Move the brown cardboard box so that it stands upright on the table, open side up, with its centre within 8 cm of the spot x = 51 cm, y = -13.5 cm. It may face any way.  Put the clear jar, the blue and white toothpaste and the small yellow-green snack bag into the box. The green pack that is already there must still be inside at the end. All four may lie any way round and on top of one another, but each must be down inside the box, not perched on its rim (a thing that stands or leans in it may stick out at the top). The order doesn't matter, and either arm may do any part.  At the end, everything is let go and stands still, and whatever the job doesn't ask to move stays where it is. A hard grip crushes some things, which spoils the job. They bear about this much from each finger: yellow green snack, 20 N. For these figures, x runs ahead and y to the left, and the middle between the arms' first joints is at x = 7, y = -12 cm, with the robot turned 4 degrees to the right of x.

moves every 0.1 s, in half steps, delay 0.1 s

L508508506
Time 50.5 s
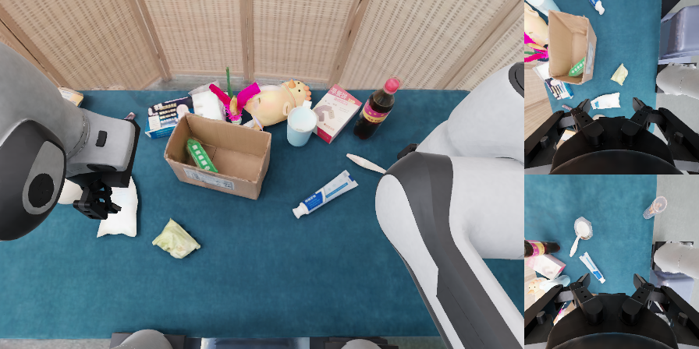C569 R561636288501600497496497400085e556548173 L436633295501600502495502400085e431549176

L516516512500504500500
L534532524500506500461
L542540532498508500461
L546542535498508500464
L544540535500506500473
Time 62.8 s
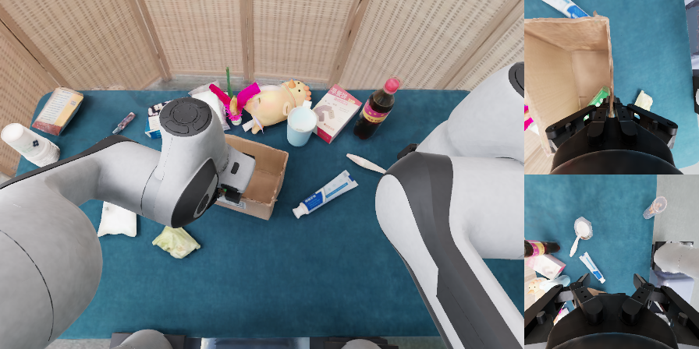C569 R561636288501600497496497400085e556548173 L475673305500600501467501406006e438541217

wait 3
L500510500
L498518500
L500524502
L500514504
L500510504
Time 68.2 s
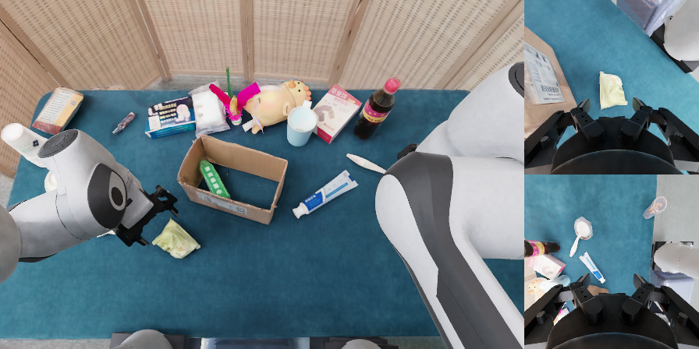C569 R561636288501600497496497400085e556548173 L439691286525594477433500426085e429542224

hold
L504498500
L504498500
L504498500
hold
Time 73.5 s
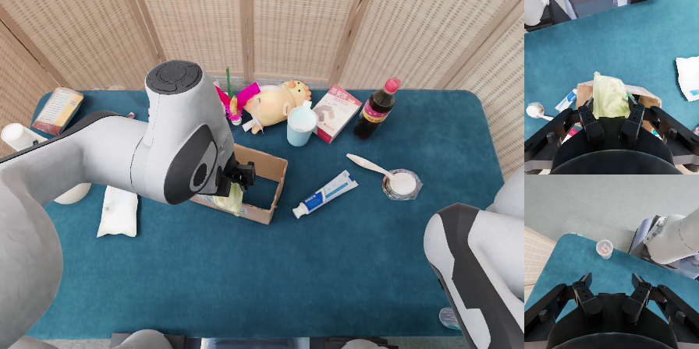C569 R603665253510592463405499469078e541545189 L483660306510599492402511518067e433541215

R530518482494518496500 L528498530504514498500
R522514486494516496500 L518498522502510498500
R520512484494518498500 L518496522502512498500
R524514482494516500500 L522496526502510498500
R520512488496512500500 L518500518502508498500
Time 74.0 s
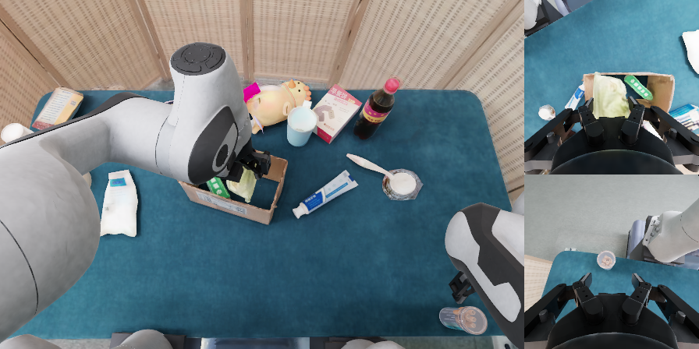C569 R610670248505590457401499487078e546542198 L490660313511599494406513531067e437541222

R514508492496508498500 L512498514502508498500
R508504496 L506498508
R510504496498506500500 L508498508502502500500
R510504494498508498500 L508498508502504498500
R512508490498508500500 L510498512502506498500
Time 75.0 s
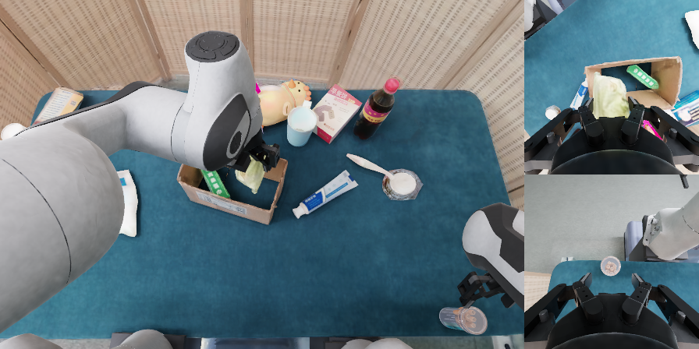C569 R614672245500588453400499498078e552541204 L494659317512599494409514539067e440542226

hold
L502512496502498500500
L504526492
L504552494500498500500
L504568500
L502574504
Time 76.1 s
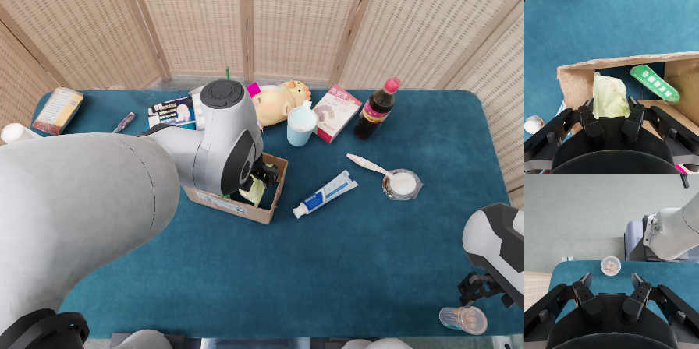C569 R614672245501588453400499497078e552541204 L494687316512599494408514537067e449547240

L502540502
L502530502
L502528504
L502534502
L502528502
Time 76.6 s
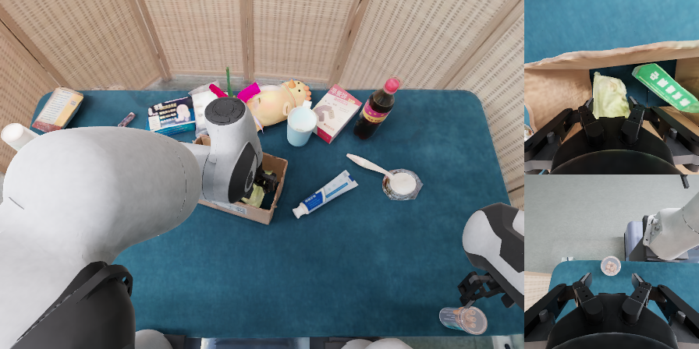C569 R614672245501588453400499497078e552541204 L494697316512599494408513537067e453551246

L502518502
L500510504
L502510502
L504512502
L502516502
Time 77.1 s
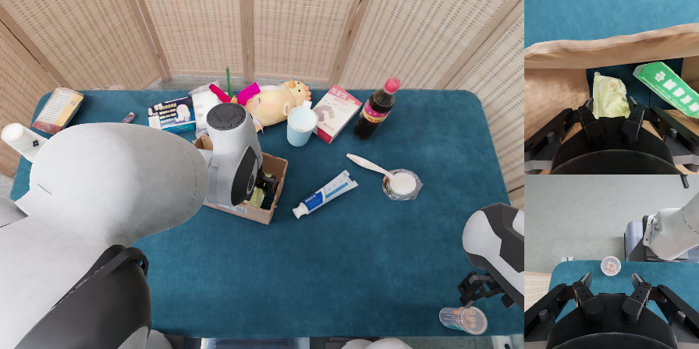C569 R614672245501588453400499497078e552541204 L494700316512599494408514537067e454553249

L500518502
L500512502
L502506502502500498509
L502502502502500498509
L502502500500500500507
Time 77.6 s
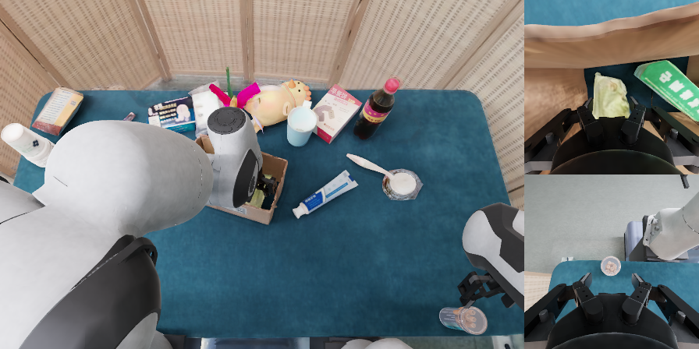C569 R614672245501588453400499497078e552541204 L494702316513599495408514537076e455554251

Le490500506
Le490500506
hold
hold
L504500498
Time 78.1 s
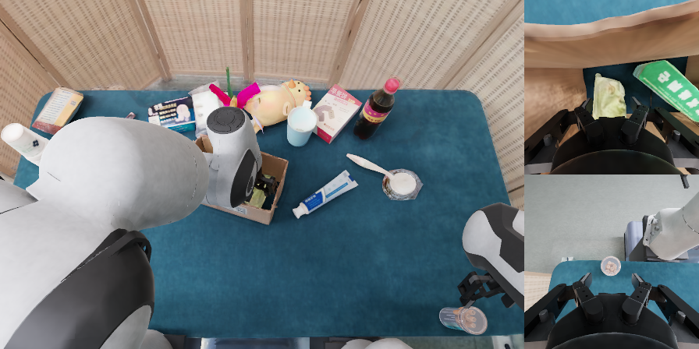C569 R614672245501588453400499497078e552541204 L495703316513599495408514537076e454554252

hold
hold
hold
hold
hold
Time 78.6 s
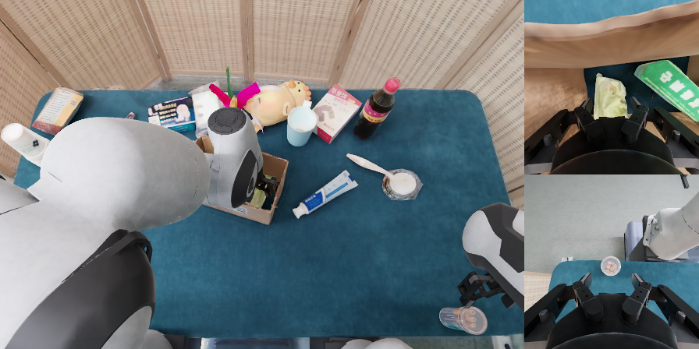C569 R614672245501588453400499497078e552541204 L495703316513599495408514537076e454554252

hold
hold
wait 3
L500486500
L500472500
L498436500
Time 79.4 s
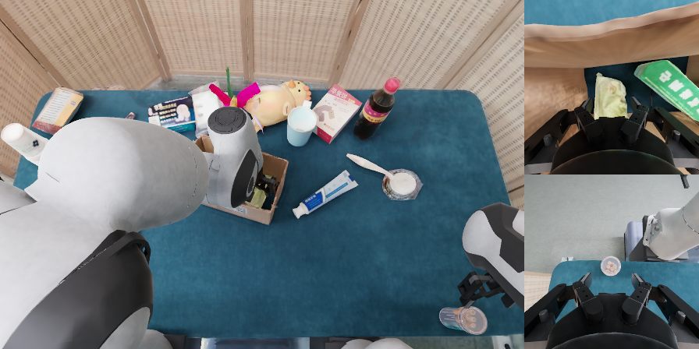C569 R614672245501588453400499497078e552541204 L495699317513599495408514537076e451552247

L496412498
L498392496
L500390496
L498406496
L498420498
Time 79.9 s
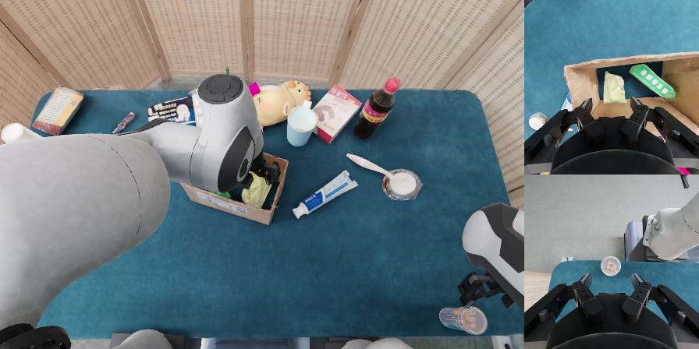C569 R614672245501588453400499497078e552541204 L494674316513599495408514537076e445545234

L498450498500484500472
L498468498500470502472
L492480492502466504475
L490478490502464504484
L488478488502462502493
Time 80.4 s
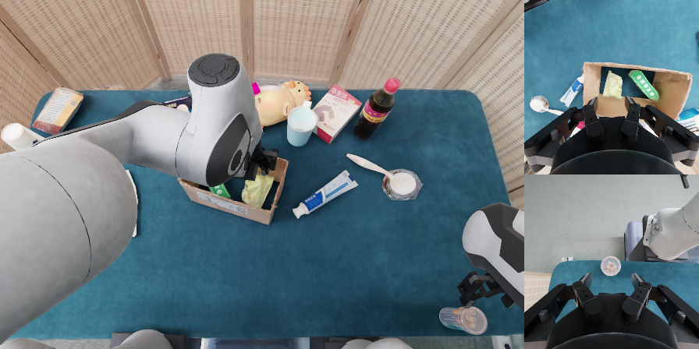C569 R614672245501588453400499497078e552541204 L493664316512599499401512513048e440542226

L484484486500462504500
L482488486500464504500
L482488484500464504500
L480490484500464502500
L480494484500464504500
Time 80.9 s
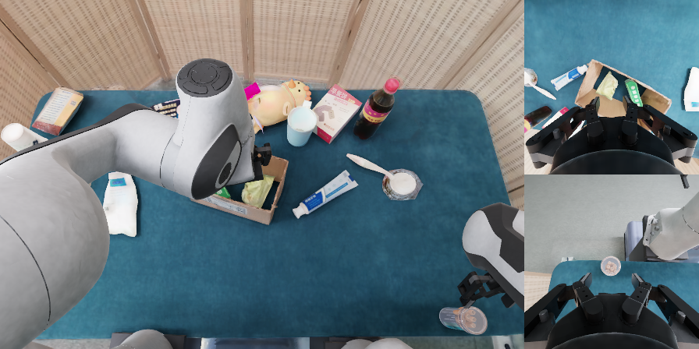C569 R614672245501588453400499497078e552541204 L488661312509600502403509477048e437541218

L480496484500462504500
L482498482498462504500
L480498482498464502500
L478500484498464502500
L480502484500464502500
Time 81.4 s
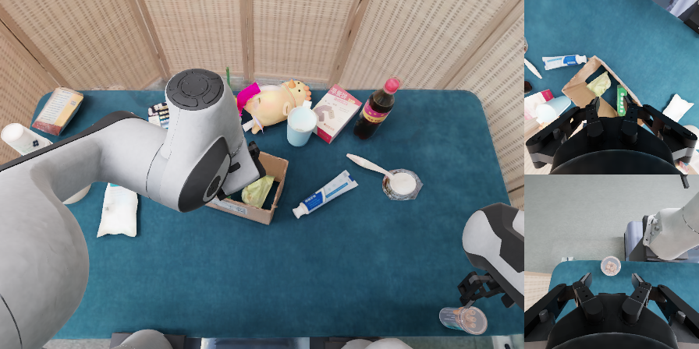C569 R614672245501588453400499497078e552541204 L482661308505600503418506444048e435541213

L480504482498464502500
L482506484498462502500
L482510486498462502500
L484514486498464504500
L486516486498464502500
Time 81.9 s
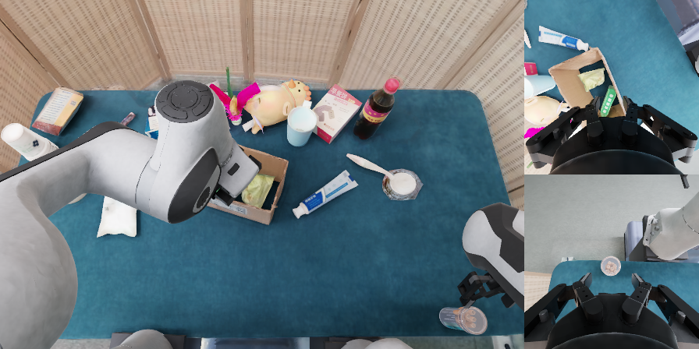C569 R614672245501588453400499497078e552541204 L477663305501600502443502418048e435541210

L490518490498464502500
L492522494498464500500
L498532496498472500500
L502542500500480500500
L504544502500490500500
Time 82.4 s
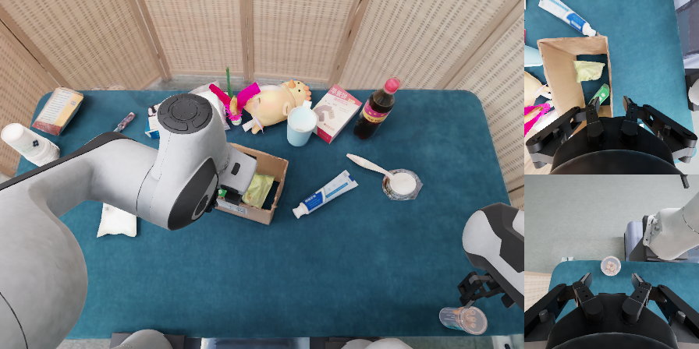C569 R614672245501588453400499497078e552541204 L475670303500600500469500405048e437541213

L504538502
L500530502
L500524502
L502520500
L502516502
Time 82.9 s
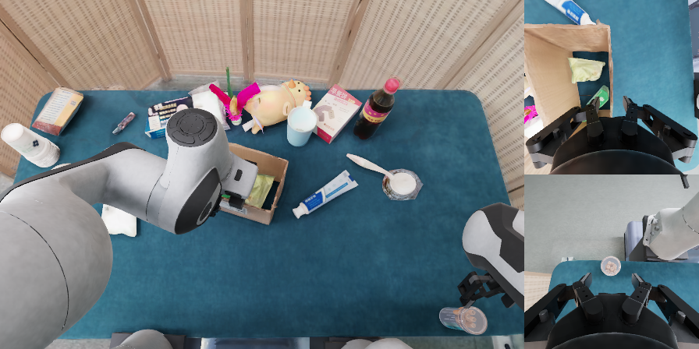C569 R614672245501588453400499497078e552541204 L475678303500600500469500405048e439541220

L502516502
L500516502
L502516500
L502512500
L500506500
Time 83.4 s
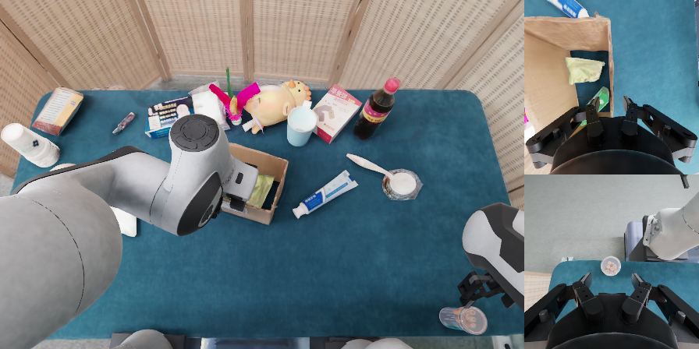C569 R614672245501588453400499497078e552541204 L475682303500600500469500405048e440542223

L500502502
L500500502500500500460
L502500502500500500460
L502500500500500500460
L502500500500500500464
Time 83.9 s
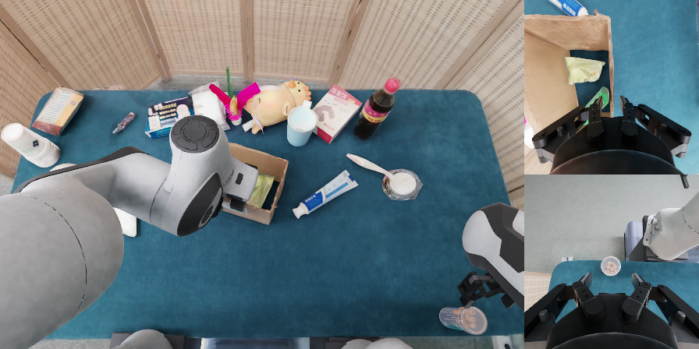C569 R614672245501588453400499497078e552541204 L475682303500600500469500405027e440542223

L500500500500500500473
L500500500500500500482
L500500500500500500491
L500500500500500500494
L500500500500500500494
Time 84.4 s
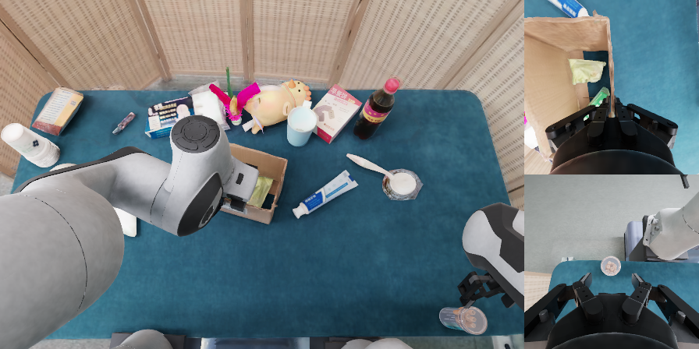C569 R614672245501588453400499497078e552541204 L475682303500600500469500405006e440542223

L500494500500500500494
L500488500
L500484500
L500482500
L500492500498500500494
L502498500
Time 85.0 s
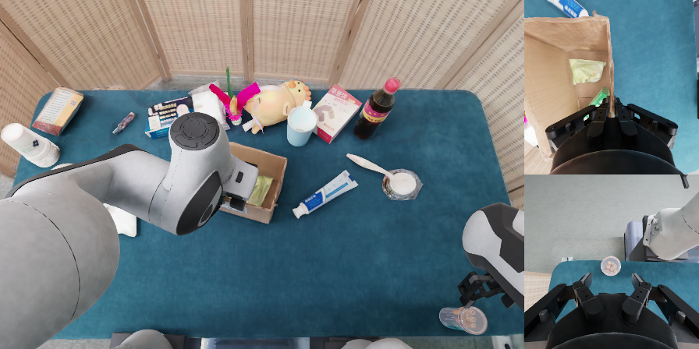C569 R614672245501588453400499497078e552541204 L475680303499600499470499405006e439542222

R502510494 L502502502
R502518488 L502504502
R504538478 L502504502
R506544474 L502504502
R506536480
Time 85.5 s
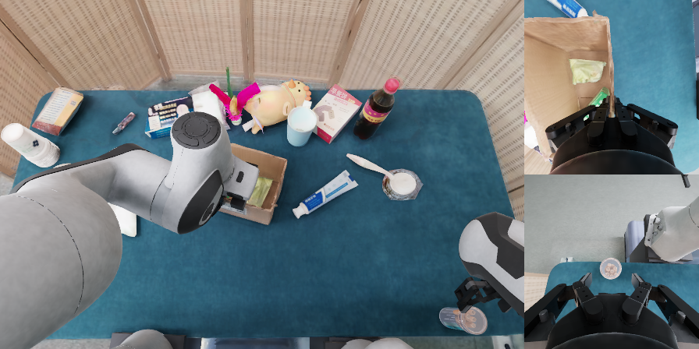C569 R614679241501588453400499497078e554541206 L475681303499600499470498405006e439542223

R506526486
R504522490
R502526486
R504522490
R504514492
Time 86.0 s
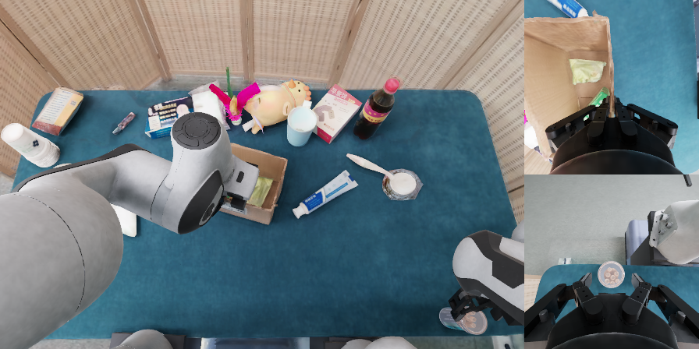C569 R614685237501588453400499497078e558541209 L475681303499600499469499405006e440542223

R502508496
R502510494
R502512494
R502516492
R502514494
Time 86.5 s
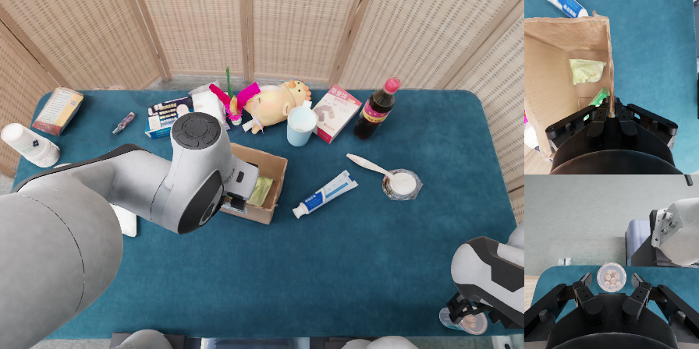C569 R614688236501588453400499497078e560541210 L475681303499600499469499405006e439542223

R502506496500500498460 L500500500500500498532
R502502498500500500460 L500500500500500500532
R502500498500500500460 L500500500500500500530
R502500500500500500460 L500502500500500500521
R502500500500500500460 L498502500500500500513
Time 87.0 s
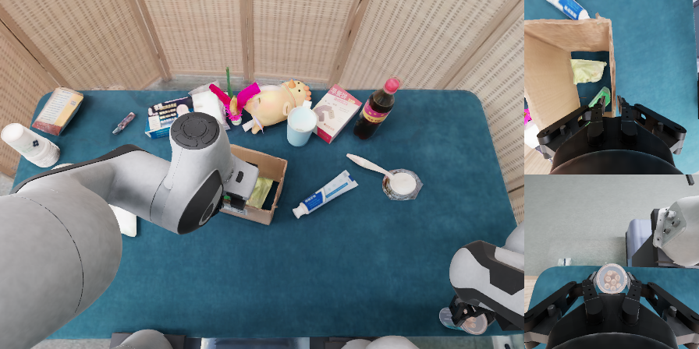C569 R615688236501588453400500497052e561541211 L475681303500600499469499405036e439542223

R500500500500500500460 L498502500
R500500500500500500460
R500500500500500500460
hold
L500500498500500500462
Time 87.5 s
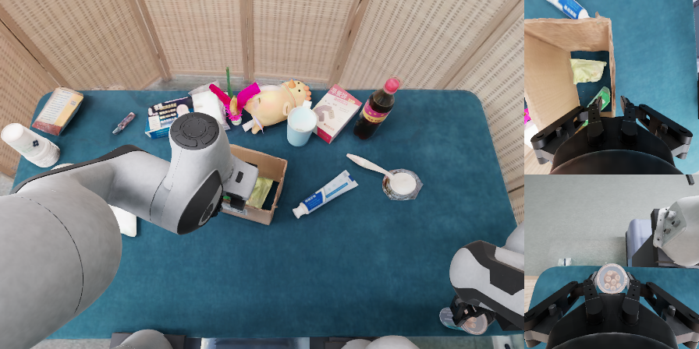C569 R615688235501588453400500497052e561541211 L475681303500600499469499405038e439542223

L500500494502498500462
L500500494502498500465
L500498496502500500474
L500498500500500500483
L500498500500500500492
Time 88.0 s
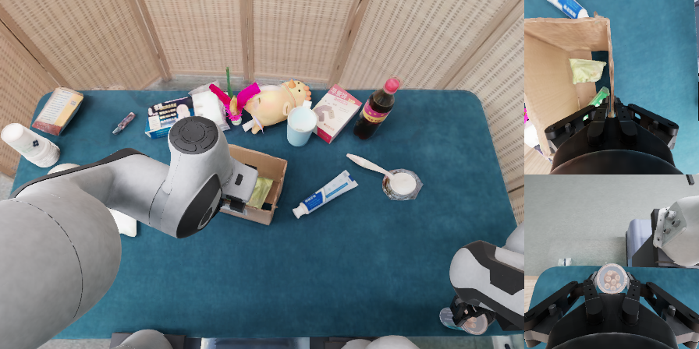C569 R615688235501588453400500497052e561541211 L475681302500600500470500405006e439542222

L500498500500500500494
L500498500500500500494
L500498500500500500494
hold
L500490500
L500480500
R496488504 L500472502
R490476506 L502472502
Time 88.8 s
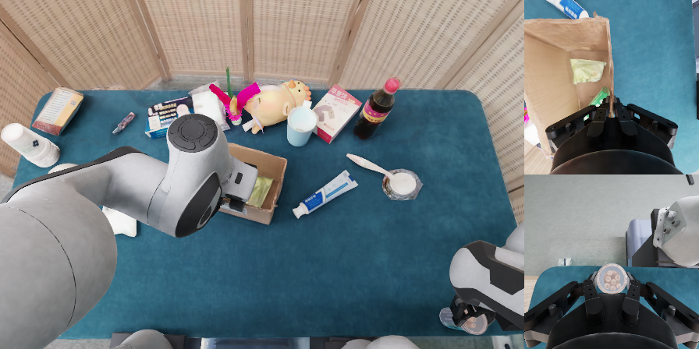C569 R614688236501589454400500497052e559541209 L475678302500600500470500405006e439541220

R476456514 L504484506498502500494
R464446520 L506492508
R456444527 L506506508500502498494
R456448527 L506514508500504498494
R454452527 L504520506
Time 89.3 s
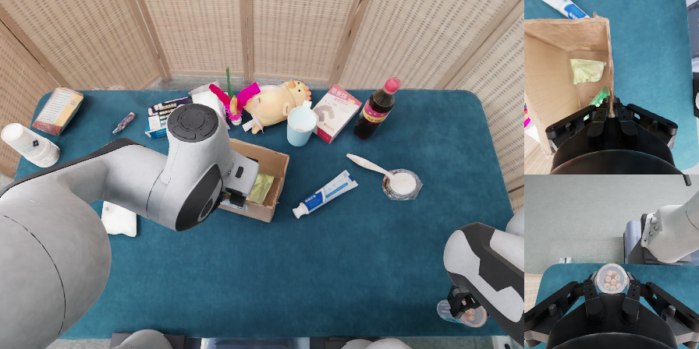C569 R606676241502589454400500497052e548542200 L476677304500600500468500405006e439541219

R454452529 L504520504
R452452531498490500490 L502514504
R452454531498480500490 L502510502
R450458531500472500490 L502506502
R450460529500466502490 L500506502
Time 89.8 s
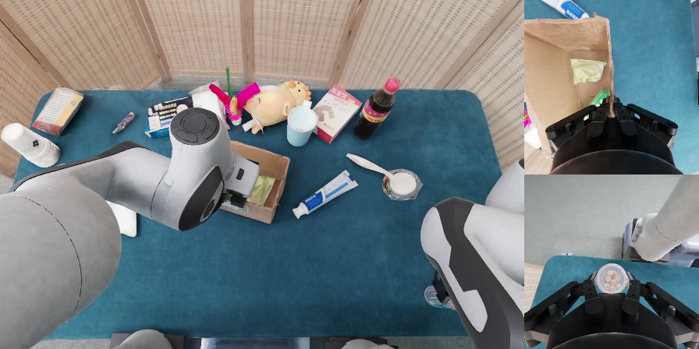C569 R594664250508588454401500483052e541544189 L476680304500600499467499405006e439542223

R450462531500464500490 L500504502
R448464533498464500490
R448466535498464500490
R446468533500466500490
R446472535500466500490 L500502502502500500532
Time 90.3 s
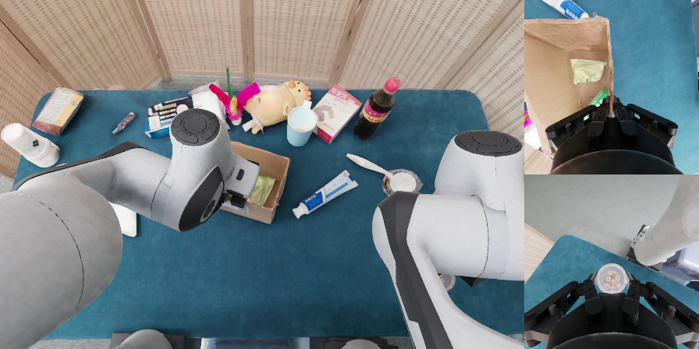C569 R580655260525588460415500448052e540547180 L476680304500600500467500405007e439542223

R444474533500464500490 L500502502502500500532
R444478537498464500490 L500502500500500500530
R444480537498466500490 L500500498500500502521
R444484537498466500490 L502500498500500500513
R442486539500464500490
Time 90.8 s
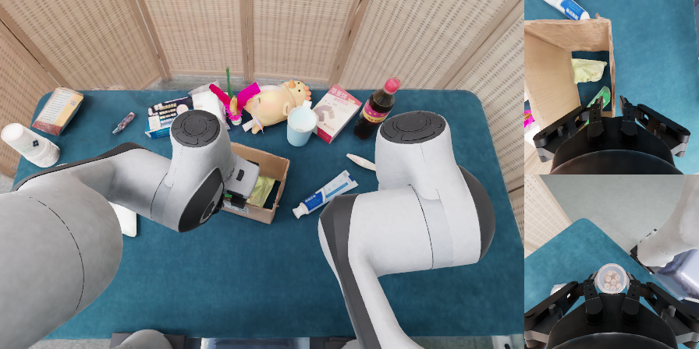C569 R567650269536588469435500424052e542548177 L476680304500600500467500405038e439542222

R442488539500464500490 L500486500
R444490539500464500490 L500474500
R446492541500464500490 L500448498
R446492541500464500490 L500434498
R444492539500464500490 L490434494
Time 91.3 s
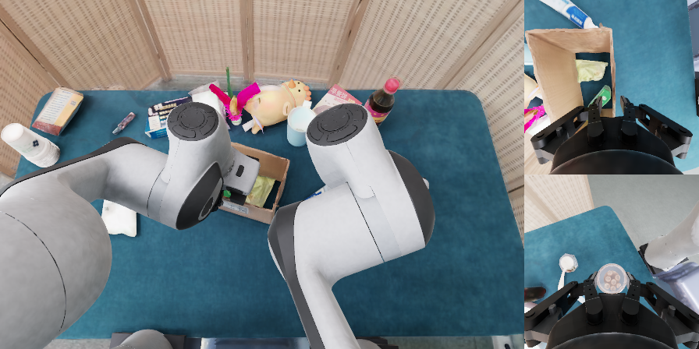C569 R551648279544588483465500406052e545546180 L476671305500600501468501405038e437541216

R442492541500466500490 L478442492
R444494541500466500490 L462452490
R444494541500464498490 L454452491
R444494541500464498490 L446458487
R444492541500464500490 L444464487
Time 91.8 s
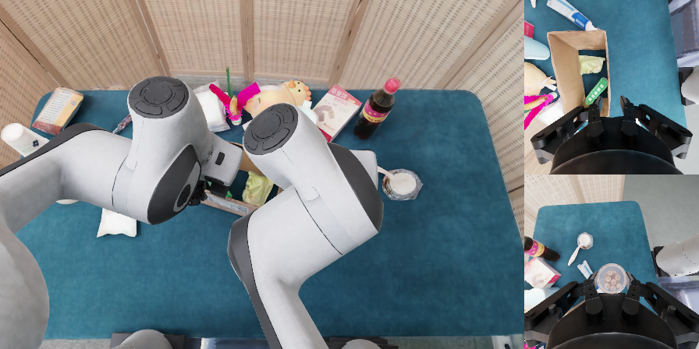C569 R536647289547588499499500400052e546544186 L467657303501600500468500405038e433541202

R444492543500464500490 L436478487
R446490543500464500490 L432486487
R442492539500464498490 L432498485
R444490541500464500490 L432502487
R444490541500464500490 L432508487
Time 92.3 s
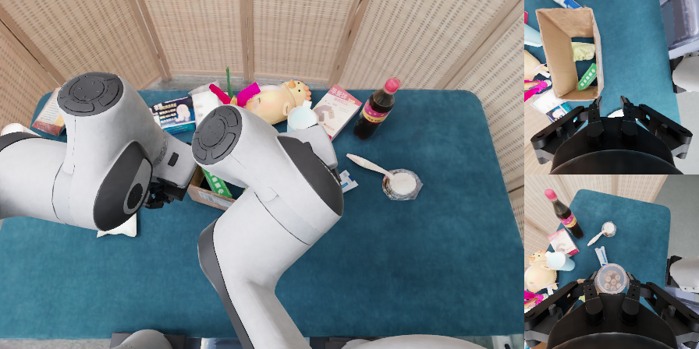C569 R521645300544588515533499406052e546543193 L450654300501600500468500405038e430543192

R444490543500466500490 L432510489
R442492541502466498490 L434510489
R442494541502464500490 L432510489
R444494541500464500490 L432510489
R444494543500464500490 L432508489
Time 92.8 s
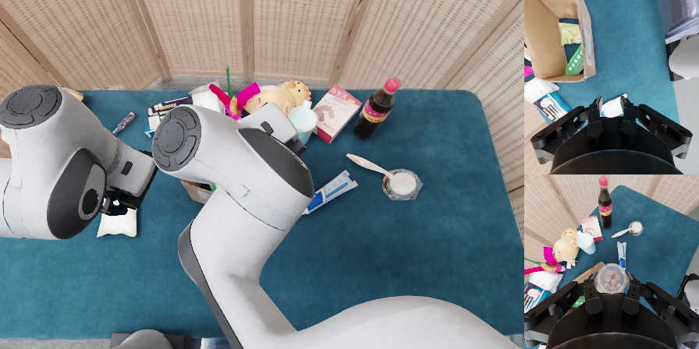C569 R505643310536589529563500422052e546542202 L432657297501600500468500405038e429544189

R443498545500464500490 L434508489
R442500543500464500490 L432508489
R446502543500464498490 L448506491
R448502539502468500490 L468504494
R466504526502480500490 L486502498
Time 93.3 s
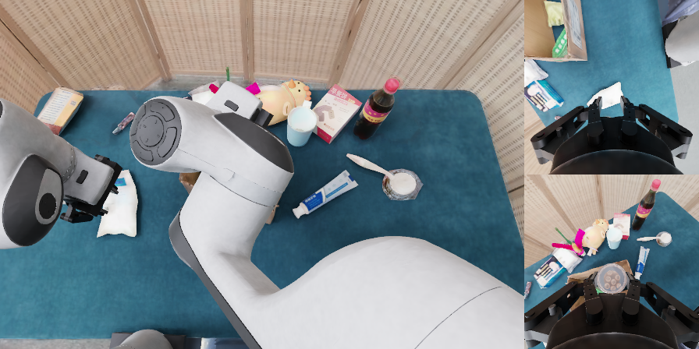C569 R490643321525589539585500447052e545542211 L417659295501600500468500405038e430544188

R476504520500484500490 L494502500
R476502520500484498490
R472502520500484500490
R478504516500488500490
R484502512502490500490
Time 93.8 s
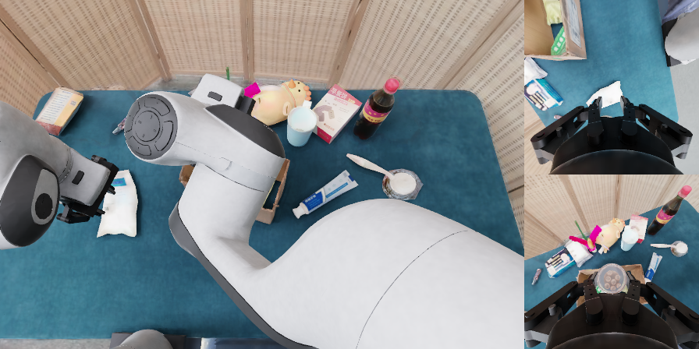C569 R484645326519589542591500460052e545542218 L416659295501600500468500405038e430544188

R492500508502494498490
R492502508500494500490
R490500510500494500490
R488502512500492500490
R490502510500492498490
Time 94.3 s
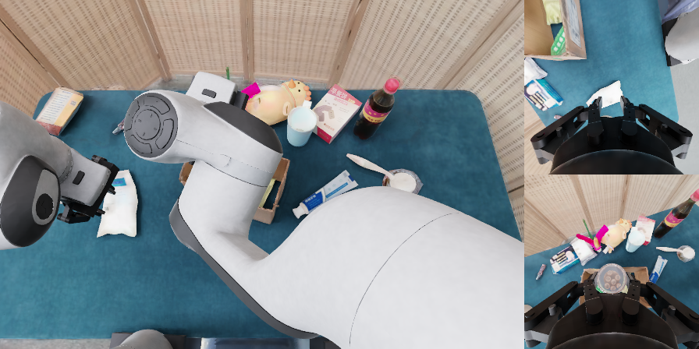C569 R481645328516589543594499466052e545543220 L416659295501600500467500405038e430544188

R490502510
R494500506
hold
hold
hold
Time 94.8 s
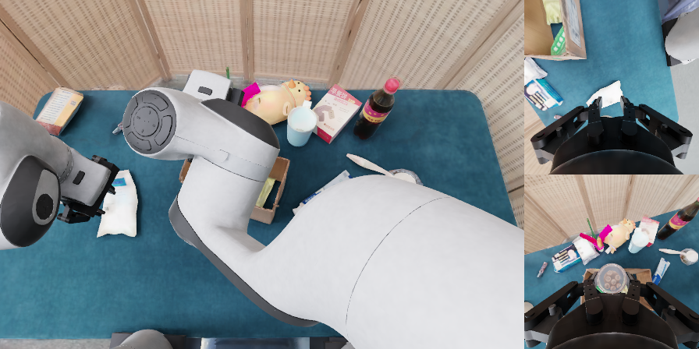C569 R480646329516589544595499468052e545543222 L416659295500600500467500405038e430544188

hold
hold
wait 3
R498512498502498500490
R498524494
R498550494500496502490
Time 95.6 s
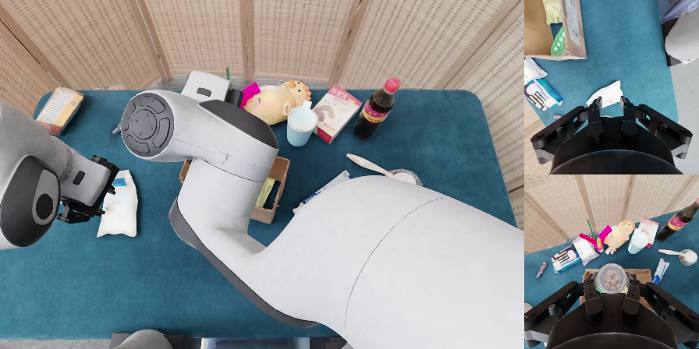C569 R480649328516588545595499469052e544544225 L416659295500600500467500405038e430544188

R498564498
R498570504
R498568504
R498566502
R498566500
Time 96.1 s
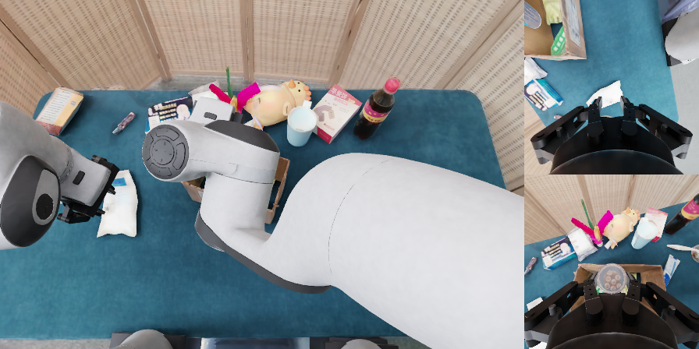C569 R480665328515588544595499469052e544547234 L416659295500600500467500405038e430544188

R498566502
R498558504
R498538504
R496530502
R496526500
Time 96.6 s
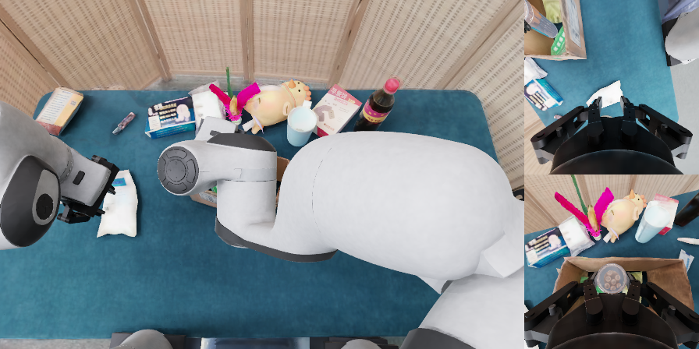C569 R480678328515588544595499469052e543551244 L416659295500600500467500405038e430544188

R498532500
R498526502
R498518502
R496508500
R498510498
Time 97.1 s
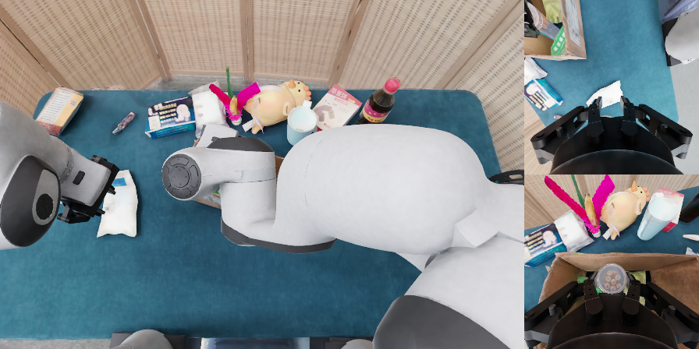C569 R480684328515588544595499469052e542554248 L416659295500600500467500405038e430544188

R498512500
R498516500
R498516502
R498510502
R498506500500500502514
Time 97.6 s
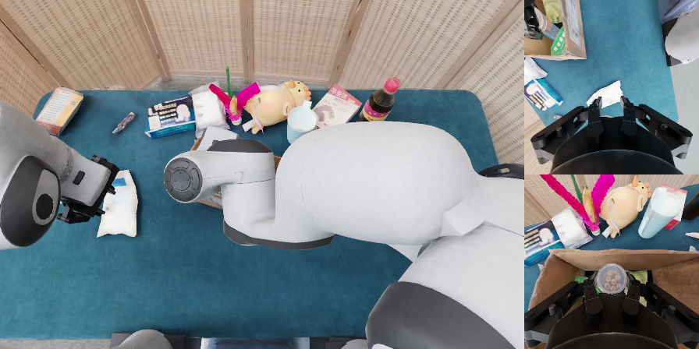C569 R480687328515588544595499469052e541555249 L416659295500600500467500405038e430544188

R498502500500500502513
R498500500500500500513
R498500500500500500507
hold
hold
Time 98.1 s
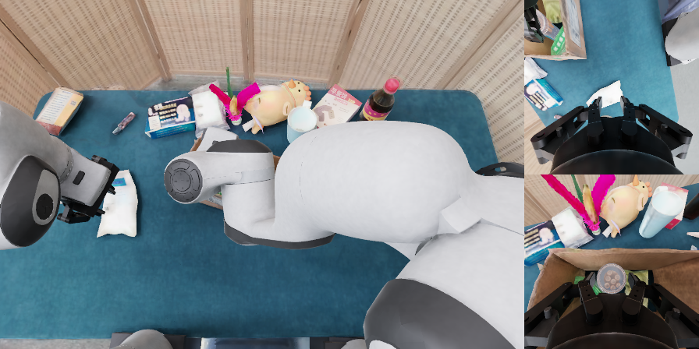C569 R480687328515588545595500469065e541555249 L416659295500600500467500405038e430544188

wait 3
R500488500
R500476500
R500442498
R504418496
R506414494
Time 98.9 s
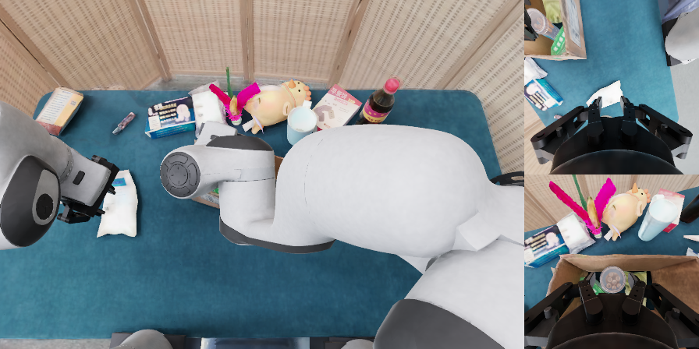C569 R479677329514588545595500469065e542551244 L416659295500600500467500405038e430544188

R506426492496502500500
R524440486488512502500
R542436484484520504500
R554442477484520506500
R552454473486520506500
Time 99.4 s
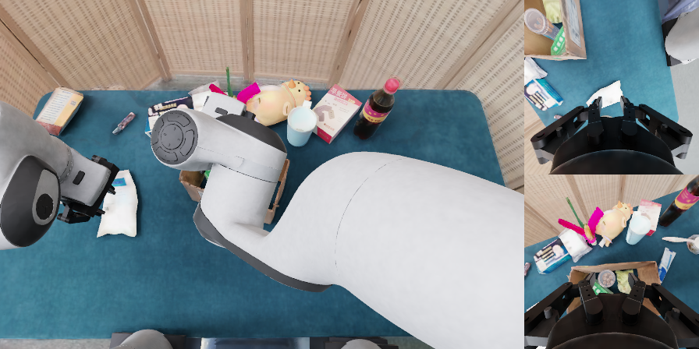C569 R486659326516592535591500458065e545545228 L416659295500600500467500405038e430544188

R558472473486518506500
R560480475486518506500
R564492475486518508500
R564502475488518508500
R562510477488518508500
